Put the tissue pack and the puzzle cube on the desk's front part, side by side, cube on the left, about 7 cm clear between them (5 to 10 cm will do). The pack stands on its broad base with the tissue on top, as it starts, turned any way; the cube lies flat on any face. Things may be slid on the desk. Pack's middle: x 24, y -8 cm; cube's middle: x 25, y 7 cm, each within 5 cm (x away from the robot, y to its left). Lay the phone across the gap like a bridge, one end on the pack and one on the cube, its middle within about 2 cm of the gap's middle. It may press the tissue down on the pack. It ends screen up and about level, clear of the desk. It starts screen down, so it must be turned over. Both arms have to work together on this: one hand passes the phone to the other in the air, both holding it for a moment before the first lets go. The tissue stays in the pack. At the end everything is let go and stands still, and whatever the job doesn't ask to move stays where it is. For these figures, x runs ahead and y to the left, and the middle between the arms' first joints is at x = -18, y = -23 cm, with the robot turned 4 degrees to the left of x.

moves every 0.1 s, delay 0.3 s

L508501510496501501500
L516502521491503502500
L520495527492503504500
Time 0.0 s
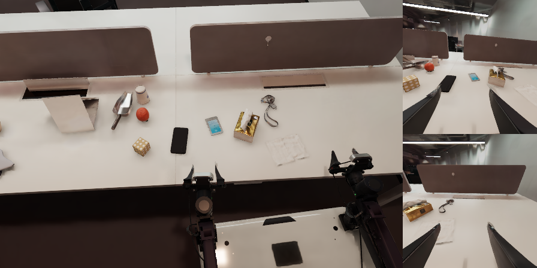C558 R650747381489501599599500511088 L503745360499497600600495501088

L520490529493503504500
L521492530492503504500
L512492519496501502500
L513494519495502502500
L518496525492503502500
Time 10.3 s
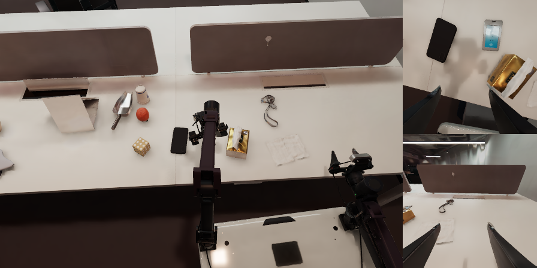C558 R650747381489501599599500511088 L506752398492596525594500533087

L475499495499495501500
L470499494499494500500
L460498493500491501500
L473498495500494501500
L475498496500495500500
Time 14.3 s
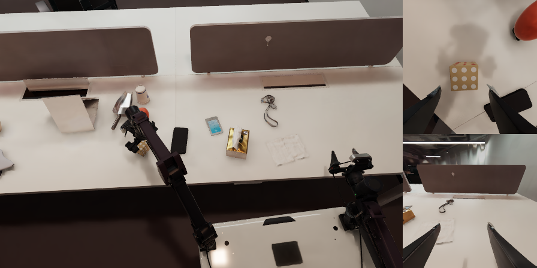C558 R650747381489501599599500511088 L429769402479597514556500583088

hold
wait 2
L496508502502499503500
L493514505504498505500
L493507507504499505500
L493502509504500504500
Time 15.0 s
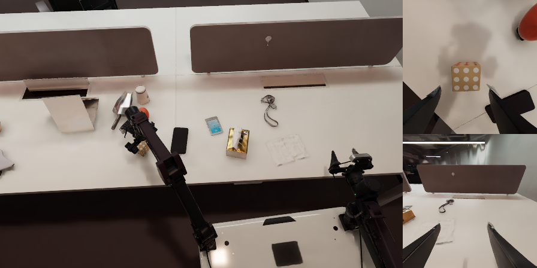C558 R650747381489501599599500511088 L428771401479597512555502583088

L495503507503500502500
L496507505
L497508504
L497509503
L497508504
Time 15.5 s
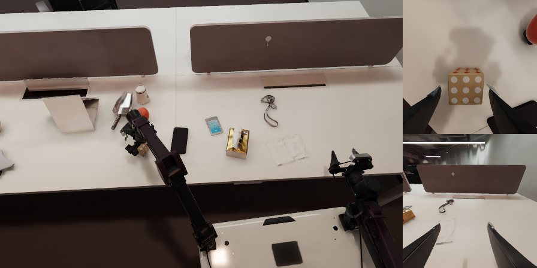C558 R650747381489501599599500511088 L426776403474596514554502584088

L497507504
L498507503
L498505504
L499503503501501500460
L499501502501501500460
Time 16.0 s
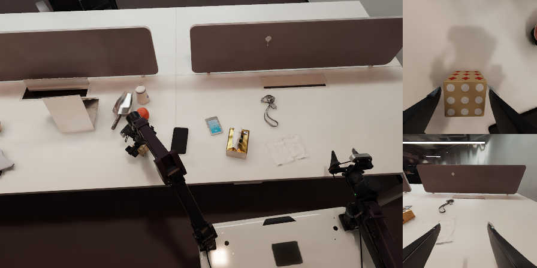C558 R650747381489501599599500511088 L425780404474596514554502584088

L499500502501500500460
L499500502501500500460
L500500502501501500460
L500500502501501500460
hold
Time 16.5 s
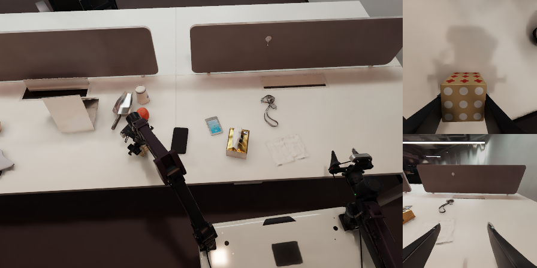C558 R650747381489501599599500511088 L425781404474596514554502584059

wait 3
L501489500500504500490
L502479500500508500490
L510469499500514501490
L518464498500518501490
L530472500500520500490
L538484502499519500490
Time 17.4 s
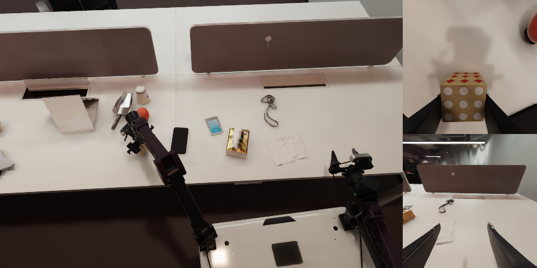C558 R650747381489501599599500511088 L425778404476596517560501580059

L534493504499515500490
L531494505500514500490
L532493505501514501490
L532494504501513501490
L535494506501514501490
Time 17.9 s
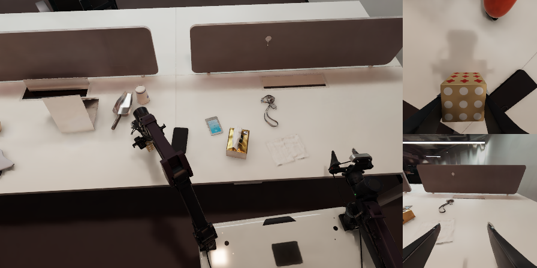C558 R650747381489501599599500511088 L439771405482596522579501561059

L537494506501515500490
L534494505501514500490
L534494505501514500490
L536495505501514501490
L534495505501514501490
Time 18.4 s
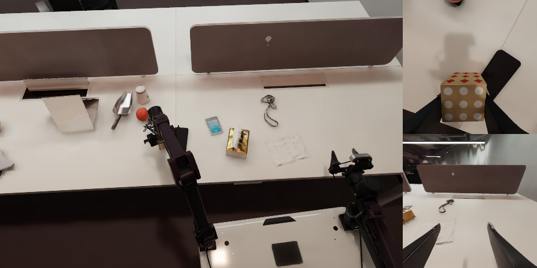C558 R650747381489501599599500511088 L455770407487596526591501542059

L536495505501514500490
L537495505501515500490
L533495504501513500490
L535495505501514500490
L537495504501514500490
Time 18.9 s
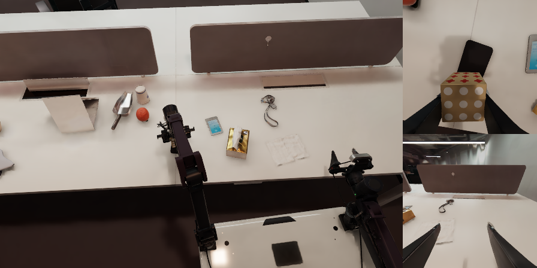C558 R650747381489501599599500511088 L471770409493596528598501521059

L535495504500514500490
L536498504500515500490
L536500503500516500490
L530502503500513500490
L524509502500508499490
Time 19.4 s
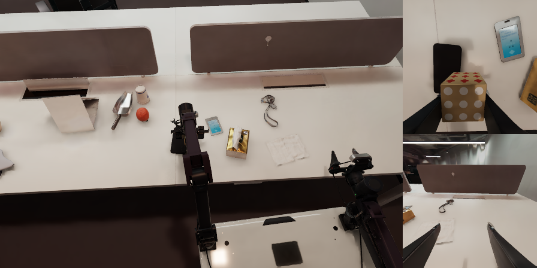C558 R650747381489501599599500511088 L488770411500596530600501498059

L519515501500504500490
L516516501
L513511502500502500490
L508506502
L505506501
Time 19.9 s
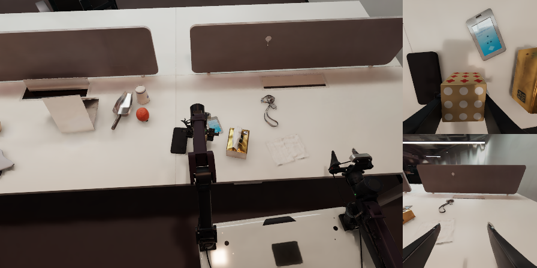C558 R650747381489501599599500511088 L500774412505595529599500483059

L505507500
L505508500
L504507500
L503506500
L504506500
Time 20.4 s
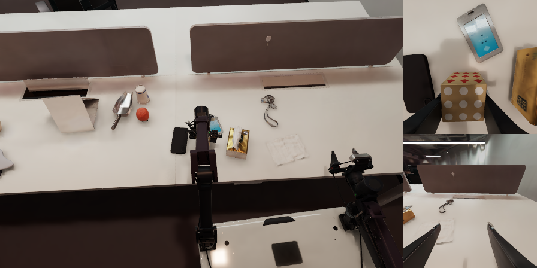C558 R650747381489501599599500511088 L503778413505595530598500481059

L503505500
L502503500
hold
hold
hold
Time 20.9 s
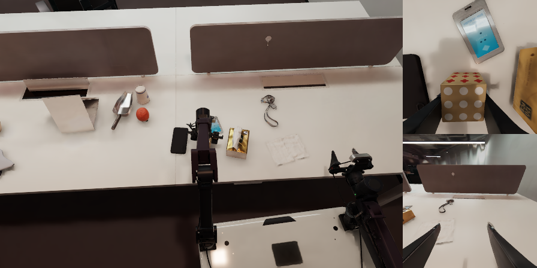C558 R650747381489501599599500511088 L505781413505595530598500481059

L501500499499499500531
L501500499499500500531
L501500499499500500525
L500499499500500500506
hold
hold
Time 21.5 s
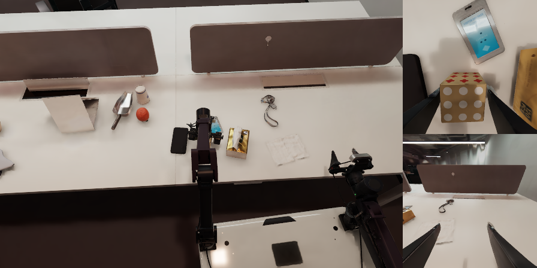C558 R650747381489501599599500511088 L505782413505595530598500482085

hold
L500487499501499500500
L500473498502498500500
L494455499505497500500
L489444500506497500500
L477458501505497500500
L468477502504496499500
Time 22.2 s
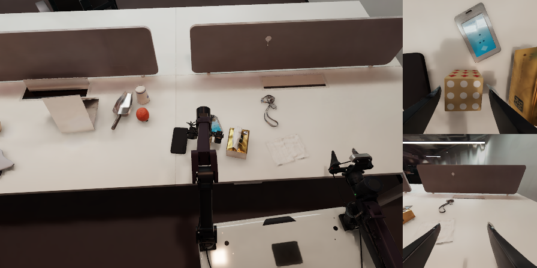C558 R650747381489501599599500511088 L505776412505595531599500483087

L464488502503497499500
L467499504504498499500
L468509505505499500500
L469517506506499500500
L481510506505500500500
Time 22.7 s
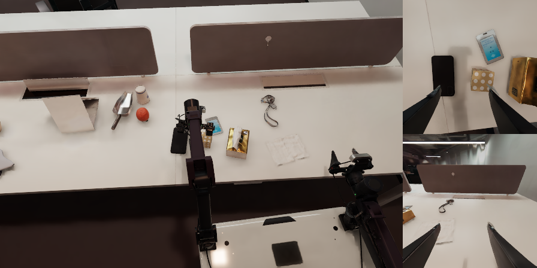C558 R650747381489501599599500511088 L492761414503592538599501490087

L485513506504500499500
L486518505504500499500
L485522504
L485517505
L490512505503500500500
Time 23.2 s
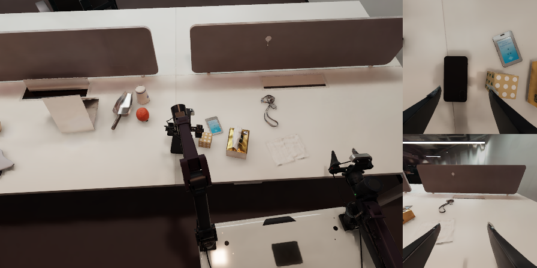C558 R650747381489501599599500511088 L481768414502590544600501493087

L493510504
L494509503
L496508503502501500500
L495508502
L495507503502500499500
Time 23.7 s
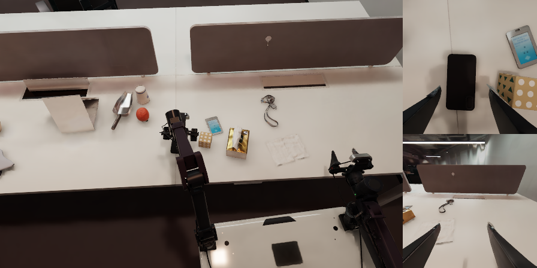C558 R650747381489501599599500511088 L475775415501589545600501494087

L495507503
L496507502
L498504502
L500502502
hold
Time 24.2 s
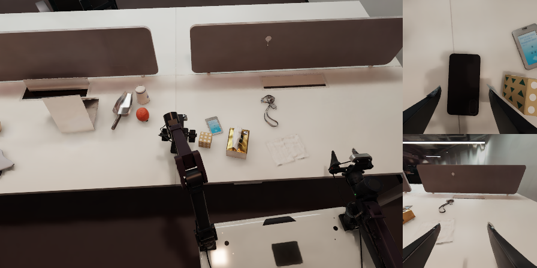C558 R650747381489501599599500511088 L473778415501588547600501495087

hold
hold
hold
hold
hold
hold
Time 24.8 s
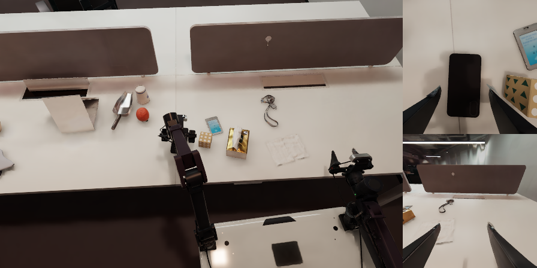C558 R650747381489501599599500511088 L473779415502588547600501495087

hold
L498507506501501500500
L497514512
L498510511
L499507510
L499506510
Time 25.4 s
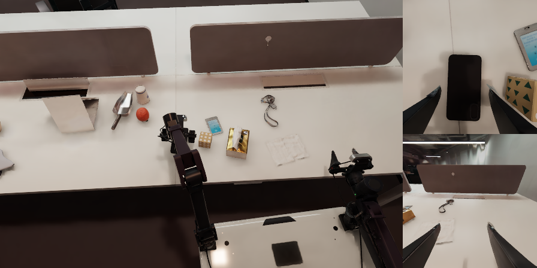C558 R650747381489501599599500511088 L473781417502588547600501494088

L500508508
L500507506
L499504506
L500504506
L501504506
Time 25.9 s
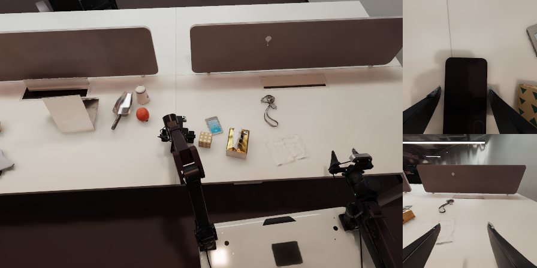C558 R650747381489501599599500511088 L471787420503588547600500494088

L501505504
L501504501
L500504499
L500504499
L500504499
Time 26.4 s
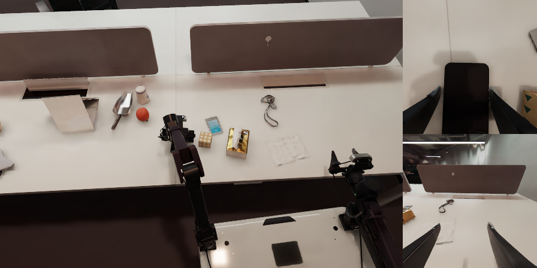C558 R650747381489501599599500511088 L471788422503587549600501493088

L500503498
L500501497
L501501497498500501460
L500501497498500501460
L500501497498499501460
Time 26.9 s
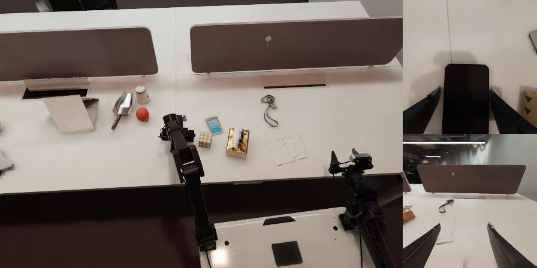C558 R650747381489501599599500511088 L471788422503587550600501493088

L500501497498499501460
L500501497498500501460
L500501497
L500501497
L500501497
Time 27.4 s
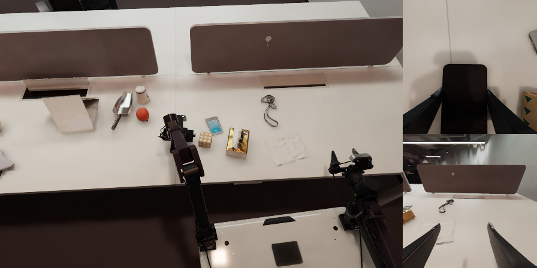C558 R650747381489501599599500511088 L471788422502587549600501493078

L500501498
L500501498
hold
hold
hold
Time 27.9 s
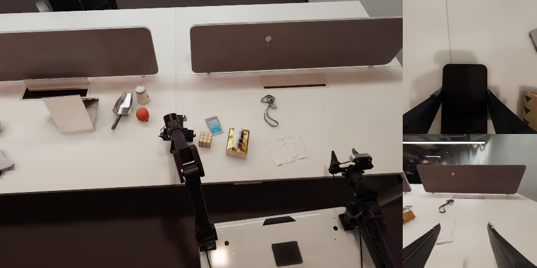C558 R650747381489501599599500511088 L472788422502587549600501494078

R492498502497498502500 L501489496
R484497504494496504500 L502476494
R476492506492494507500 L506464494502498497490
R471489508491493509500 L510453502507497494490
R480491506494496508500 L508460508508497494490
R479491507493496508500 L511467508509495489490
R472491509490494509500 L513471506510492484490
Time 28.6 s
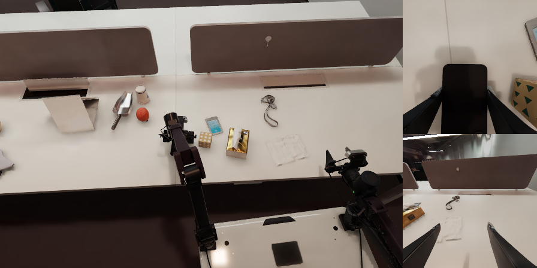C558 R642747382481511597598506519088 L473783417502590543600500494078

R478492506493495507500 L511474507509494487490
R478493505492495508500 L511473508510494486490
R471493507488493509500 L513471506511492484490
R478494505491494507500 L511473508511494487490
R475495505491493508500 L512471511511494486490
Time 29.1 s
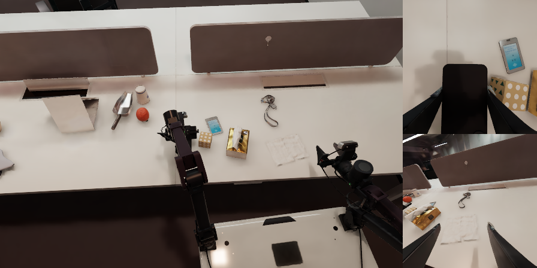C558 R630744385470521593595520526088 L478774416512587548599485502078

R469494507489492509500 L515470509512493483490
R476494505492494508500 L513473508511495487490
R476494504491494508500 L513470509511494486490
R470493506488493509500 L515468508512493484490
R476494504491493507500 L513471509511495487490
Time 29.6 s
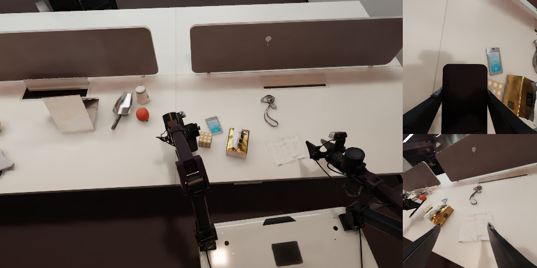C558 R618741389457532585588535531088 L483768414522581555593466513078

R475494503491493507500 L514469509511495486490
R469493506488492509500 L516467507512493483490
R476493504491494507500 L514470507511496486490
R475494503491493508500 L515466508512496486490
R470493506489492509500 L520463505512494483490
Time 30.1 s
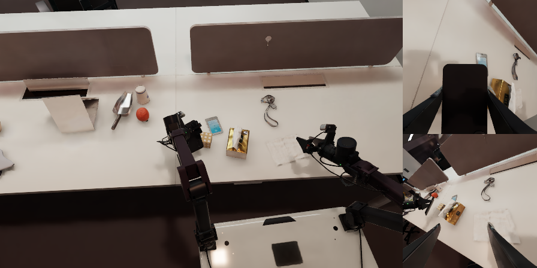C558 R606739392446539574580549533088 L488762413529572563583449521078

R476494503491493507500 L518466506511496486490
R475493502491493507500 L518465507512496486490
R469492505488492509500 L519464504512494484490
R476494503491493507500 L516467505511496487490
R475493502490493507500 L517465506512496486490
